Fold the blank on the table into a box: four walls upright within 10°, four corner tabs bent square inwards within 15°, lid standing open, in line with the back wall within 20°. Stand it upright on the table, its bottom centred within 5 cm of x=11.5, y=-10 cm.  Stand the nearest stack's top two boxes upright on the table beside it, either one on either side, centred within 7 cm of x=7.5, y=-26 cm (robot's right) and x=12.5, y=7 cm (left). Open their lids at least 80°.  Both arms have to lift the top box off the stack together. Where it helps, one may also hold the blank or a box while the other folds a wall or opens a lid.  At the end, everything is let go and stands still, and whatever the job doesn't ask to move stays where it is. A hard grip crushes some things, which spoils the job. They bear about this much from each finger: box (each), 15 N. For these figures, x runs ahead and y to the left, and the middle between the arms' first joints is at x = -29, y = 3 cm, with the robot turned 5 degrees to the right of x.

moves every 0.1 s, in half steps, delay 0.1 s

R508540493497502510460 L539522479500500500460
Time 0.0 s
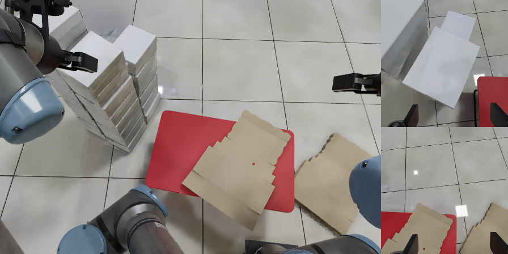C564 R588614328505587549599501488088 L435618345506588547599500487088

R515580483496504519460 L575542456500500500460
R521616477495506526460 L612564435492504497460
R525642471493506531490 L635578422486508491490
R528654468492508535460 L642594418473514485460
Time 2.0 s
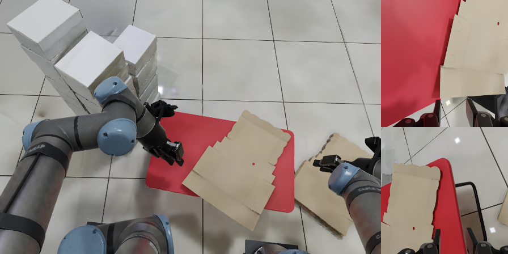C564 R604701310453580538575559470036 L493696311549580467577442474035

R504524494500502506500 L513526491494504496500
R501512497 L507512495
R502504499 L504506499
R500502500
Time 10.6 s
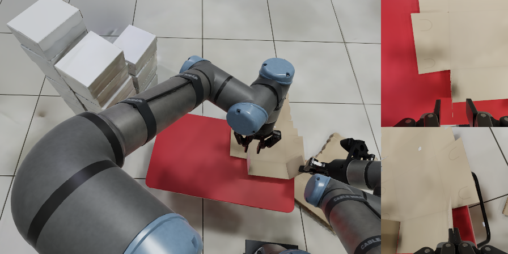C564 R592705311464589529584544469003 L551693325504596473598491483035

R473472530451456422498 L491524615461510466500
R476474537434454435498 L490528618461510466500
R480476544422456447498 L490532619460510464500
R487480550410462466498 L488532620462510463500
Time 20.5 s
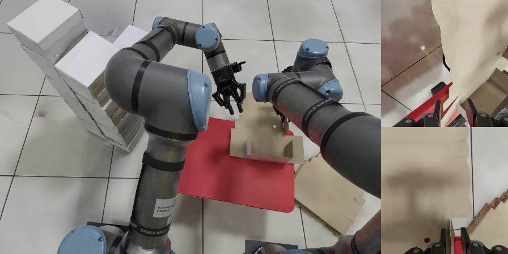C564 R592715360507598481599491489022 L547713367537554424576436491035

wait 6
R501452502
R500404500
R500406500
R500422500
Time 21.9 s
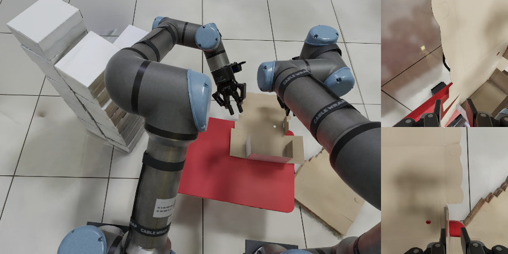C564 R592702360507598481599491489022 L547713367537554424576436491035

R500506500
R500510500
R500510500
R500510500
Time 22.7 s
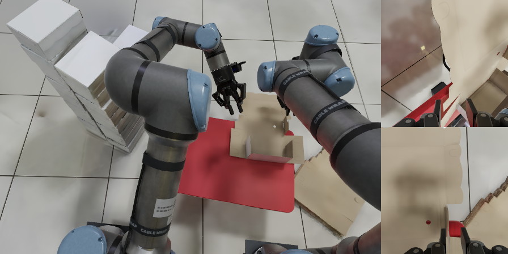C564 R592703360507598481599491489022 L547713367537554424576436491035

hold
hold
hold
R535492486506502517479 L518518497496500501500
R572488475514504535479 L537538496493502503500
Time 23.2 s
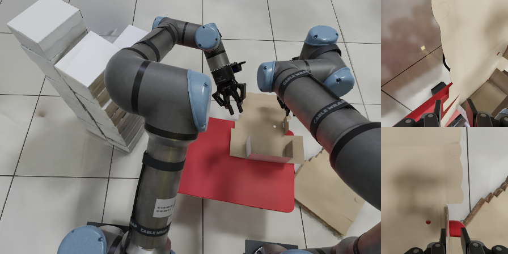C564 R592703360507598481599491489022 L547713367537554424576436491035

R594484443520506552479 L547544495493502503500
R602482414524506562490 L549544494494502502500
R599484389526506567488 L543536494
R593484374527506569500 L534526493
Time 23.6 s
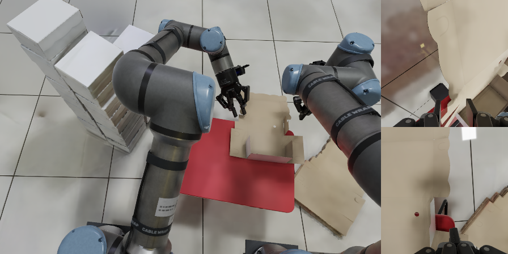C564 R603701353484598488598514486001 L553718367536552422576436492035

R577502367529506570500 L524510495
R565520363529508570500 L516496498
R540554369530508572500 L510484498500500500476
R519580377530508572500 L508478499500500500476
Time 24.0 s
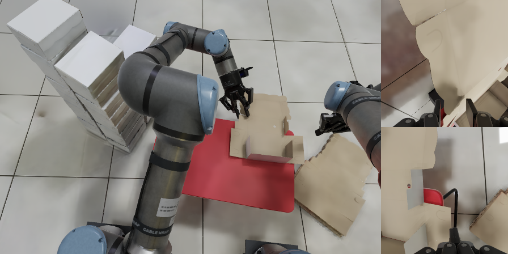C564 R612702336456590499589543487001 L555719366535552422577436492035

R506572410522506556500 L506482500500500500465
R501552442516504537500 L504484500500500500465
R499530468510504520500 L503488501500500500476
R501516485506502510500 L503492501500500500489
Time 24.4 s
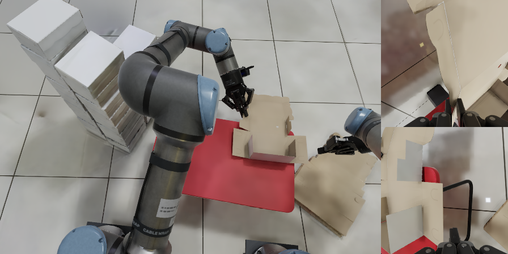C564 R613710326438578507577563490001 L556717366536552422577436493005

R500508494 L501496502500500500495
R501504497
hold
hold
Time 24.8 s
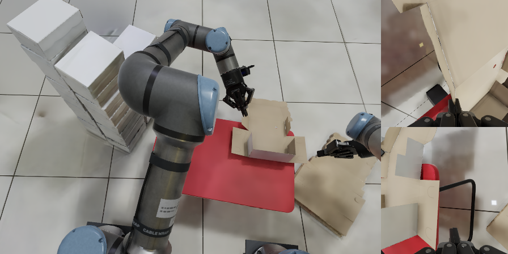C564 R613711325436576509576565490001 L556717366536552422576436493003

hold
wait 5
L502498499503502525498
L504494499505502547498
L506492498508504572498
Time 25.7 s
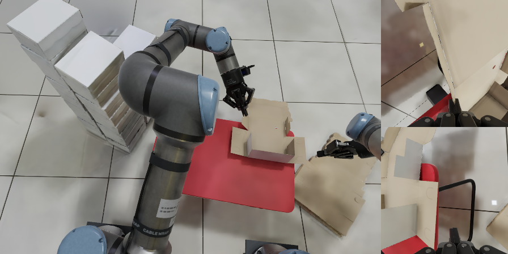C564 R613712325436576509576565490001 L556716366533553422579439492003

L508492499510504588498
L506494500509504574515
L504498500507502553515
L502498499505502530515
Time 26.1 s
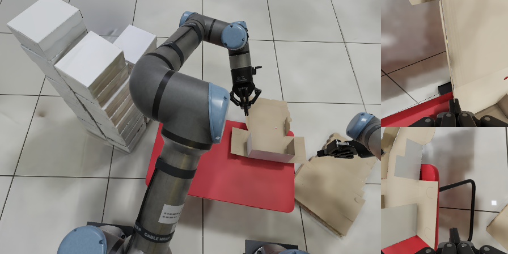C564 R613711325436576509576565490001 L557715366515563424593465489002

L500500500502500516515
L500500500501500508506
hold
hold
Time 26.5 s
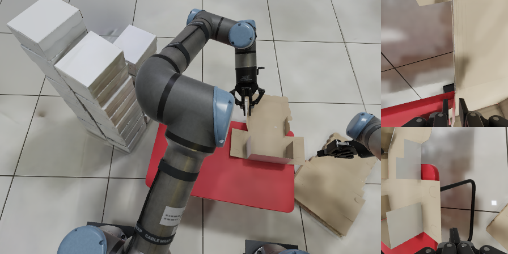C564 R613711325436576509576565490001 L557715366509565425596474489017

hold
hold
hold
hold
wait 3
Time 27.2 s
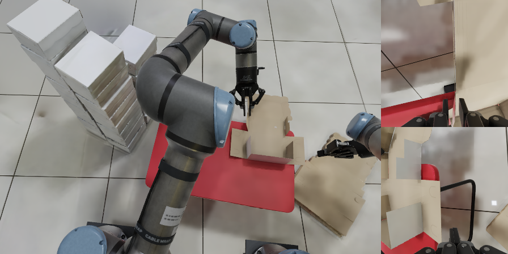C564 R613711325436576509576565490001 L557715366508565425596475489017

L499502492482506498500
L498502484463510497500
L498504477445516497500
L496504472435518497500
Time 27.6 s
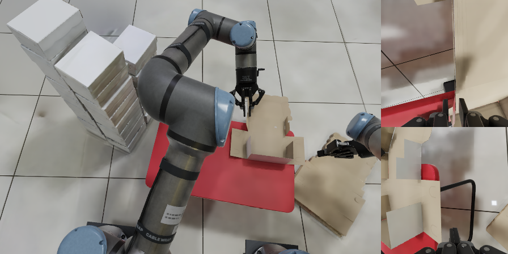C564 R613711325436576509576565490001 L557715365506558419596473488017

L498504477445514497483
L497504482463510497483
L499504487478506500483
L499502492489504500490
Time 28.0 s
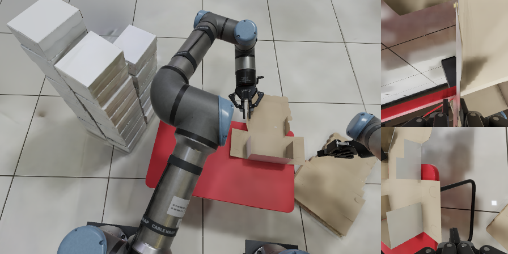C564 R613711325436576509576565490001 L557716363502540408595469489007

L500494496506502510494
L502484495521500520500
L502478493542498531500
L503472492560496539500
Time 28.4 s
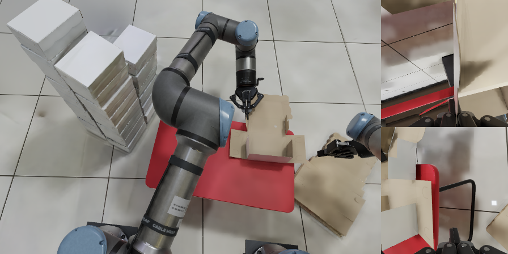C564 R613711325436576509576565490001 L557716362501541409596473488002

L505466490579492544498
L505464485593488548498
L504462481603486533498
L500462478610486518498
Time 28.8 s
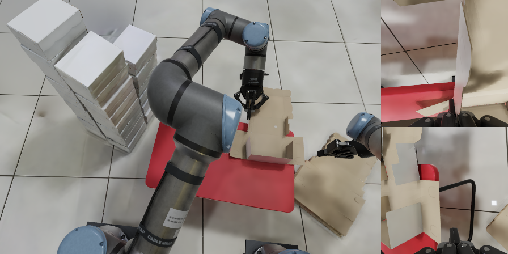C564 R613711325436576509576565490001 L557712361492569428599497486002

L499464475612490502498
L498464473613494493498
L495468470615496488498
L496470467615498486498
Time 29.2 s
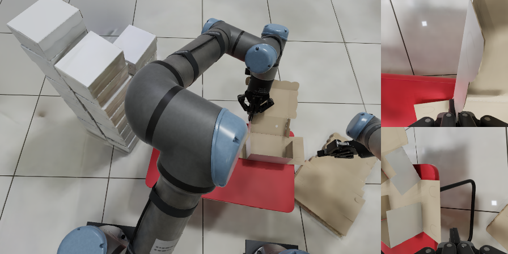C564 R613711325436576509576565490001 L557709358492594466599504489002

L495474465615498486498
L495476464614500484498
L494480462612500485498
L494484462609500484498
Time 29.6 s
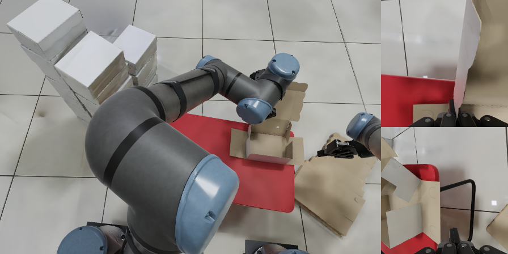C564 R613711325436576509576565490001 L557707355497600508600504491002

L492488462604500486498
L492492462597498486498
L493494471571498490498
L494494479547498493498
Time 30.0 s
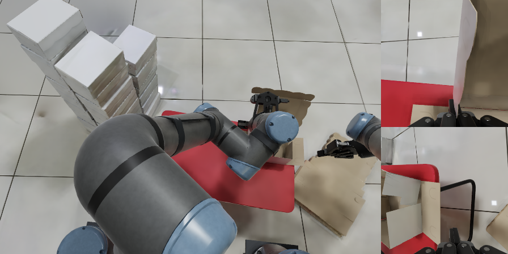C564 R613711325436576509576565490001 L557706351503587549600502491002

L495496487526498496498
L497496493514500497498
L499498496506500500498
hold
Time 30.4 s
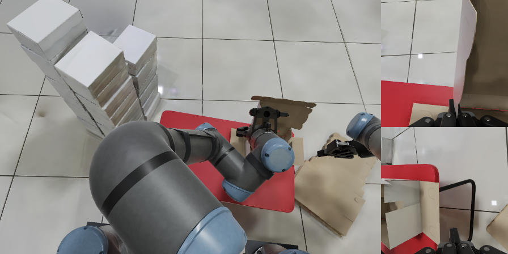C564 R613711325436576509576565490001 L556706349505578562600500492002

hold
hold
hold
hold
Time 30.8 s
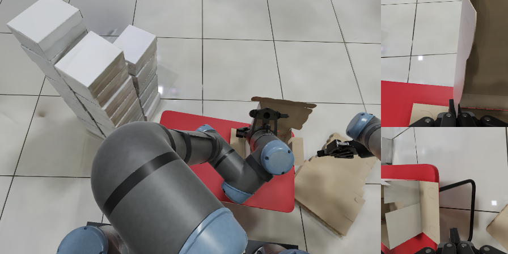C564 R613711325436576509576565490001 L556706349504578563600501492002

hold
hold
hold
hold
hold
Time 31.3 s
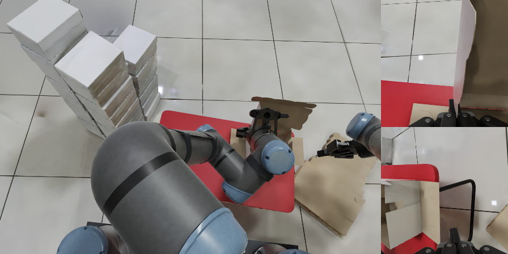C564 R613711325436576509576565490001 L556706349504578562600501492002

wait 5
R497534525500504500500 L500500500
R493568550500508500500 L500504500
R481566552500508500500 L500504500
R468556545500506500500 L500506500
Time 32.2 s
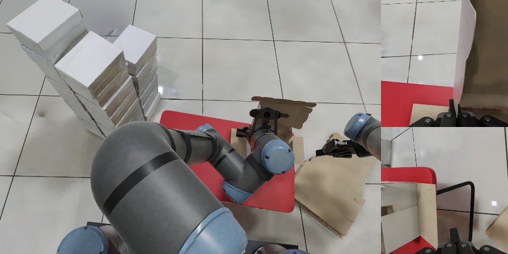C564 R613716329436576510576565489001 L556705349505578563600500492002

R452534531 L499506498
R440518523 L497506499
R442486516 L497506499
R447458512 L497504499
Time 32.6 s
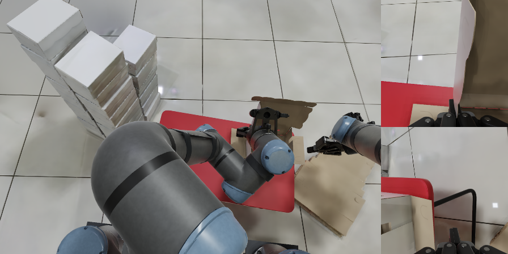C564 R607720332436576511575565487001 L556706349505578563600500492002

R449440511 L499504498
R446432510
R440440510
R435448510
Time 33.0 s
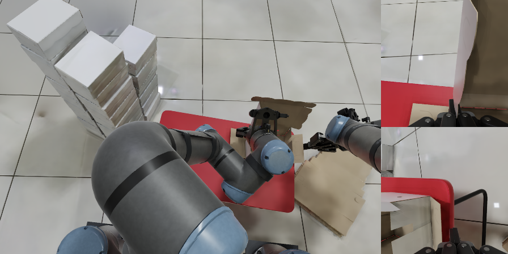C564 R601713334436576511575564487001 L556706349504578563600501492002

R436462512
R440472510
R452482510
R464488507
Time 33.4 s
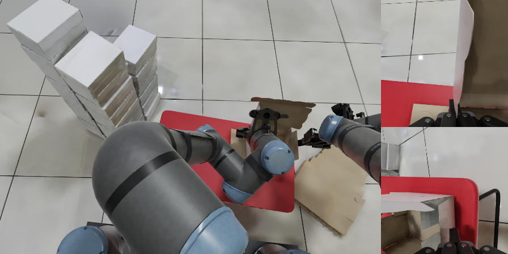C564 R594709335436576511575565487001 L556706348504578562600501492002

R484482504 L501500502499500498514
R500476500 L501500502499500498512
R513468499 L501500502501500497512
R521462498 L499500503502500499512
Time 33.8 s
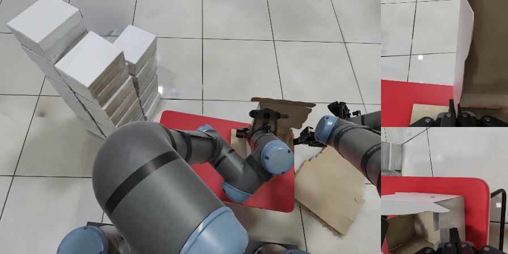C564 R592707335436576511575565487001 L556706348505578562600500492010

R519458493508506477535 L496462472
R515456488520510456535 L492426441
R506456483527514436535 L467412431483502485486
R498456479534518422535 L444412432466506468486
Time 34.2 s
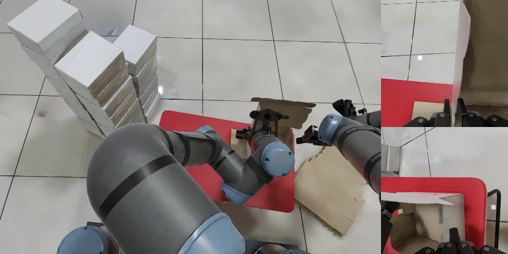C564 R594703334445582515582557488011 L556702345505578562600500492014

R489462483539520417525 L415436451449510451486
R480466486542520413510 L392460471438514440490
R472476494542520413500 L378480485434516435495
R466486500543520413500 L370494492431516432500
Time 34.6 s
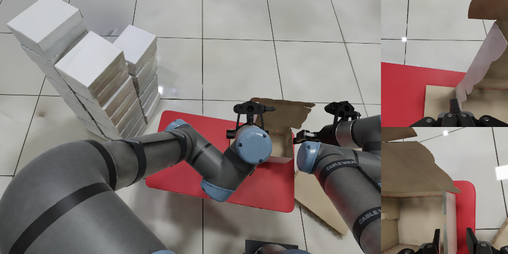C564 R592699332474592528595530488036 L547695340521586547598482490000

R477520518534516433500 L391528495430516430500
R487550533526512456500 L411556496431514428500
R496564540517506476500 L443586496439512436500
R502570540508504488500 L467606498449510445500
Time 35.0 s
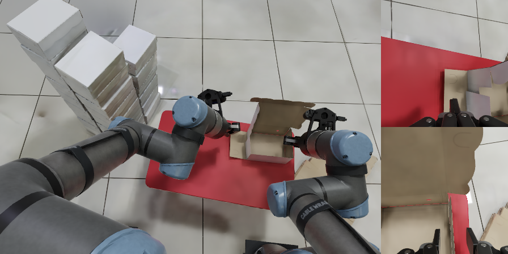C564 R589701333504591542599503484036 L533699339547587518588454493000

R503554529504502494464 L484586498463506461500
R503538518501500497464 L493562498477504474500
R502522510502500499464 L497536499488502485500
R500510506 L497518499495500493500
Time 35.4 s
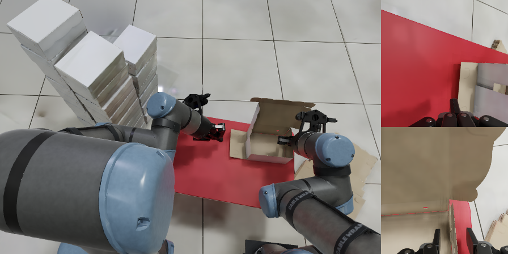C564 R589708337508589544599500483026 L530710339563578501578437501000

R501504502500500500475 L500508500
R501502502500500500490
hold
hold
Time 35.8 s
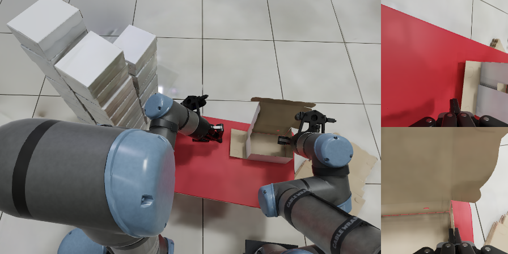C564 R589709337508589545599500483003 L530711339564577501577436501000

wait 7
R499490498
R499480498
R499468498
R498460501
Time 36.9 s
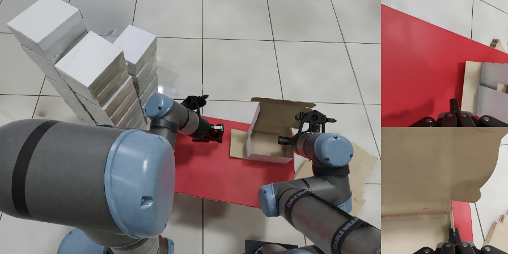C564 R590708337508589544599500483003 L530711339564577501577436501000

R499466503
R499474503
R499484503
R499490503
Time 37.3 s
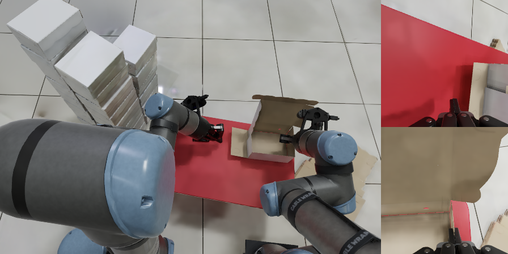C564 R590705337508589544599500483003 L530711339564577501577436501000

R499492503
R499494503
R499496503
R500496500
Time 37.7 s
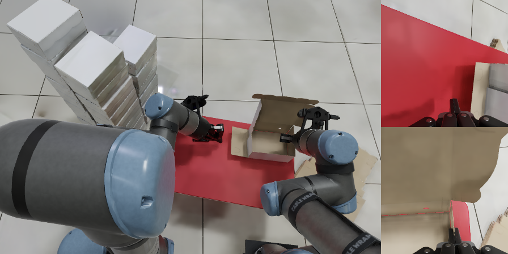C564 R590704337508589544599500483003 L530711339564577501577436501000

R500498500
hold
hold
hold
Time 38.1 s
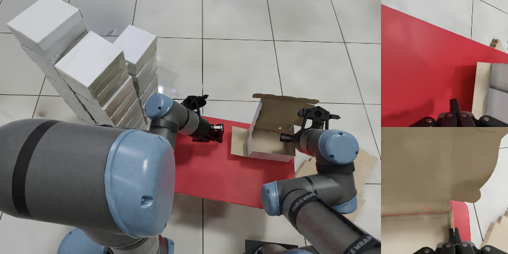C564 R590703337508589545599500483003 L530711339564577501577436501000

hold
L496514491
L494526483
L508528482
L523524482
L542516486
L557510487
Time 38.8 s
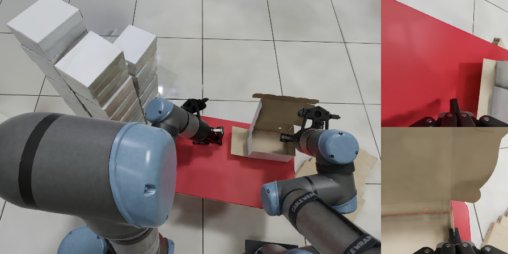C564 R589704337508589545599500483003 L531714337564577501577436501000

L556480489
L552450491
L552434491
L553428493
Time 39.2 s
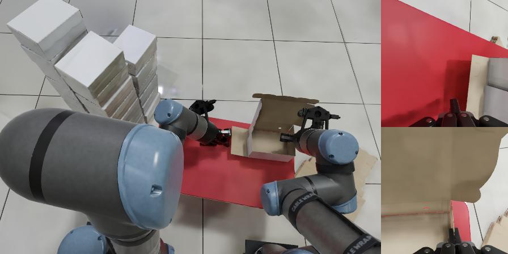C564 R590704337508589545599500483003 L538711336564577501577436501000

L561436492
L565446490
L567460491
L569472490
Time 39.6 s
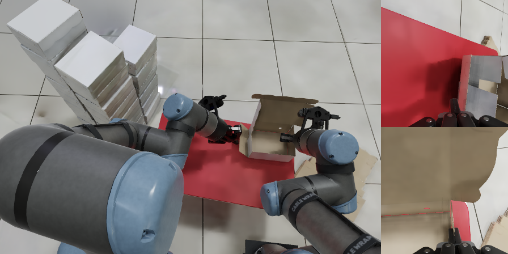C564 R590704337508589545599500483003 L545704335564577501577436501000

L557482491
L547490493
L507466474
L473438452
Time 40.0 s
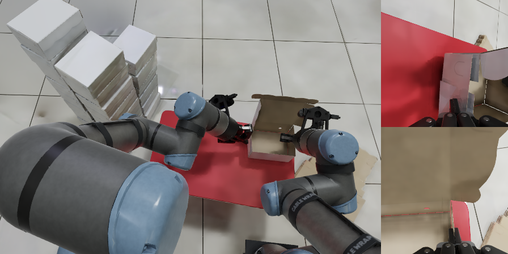C564 R590704337508589545599500483003 L551702334564577501577436501000

L466440455
L469452463
L481472477
L489486487
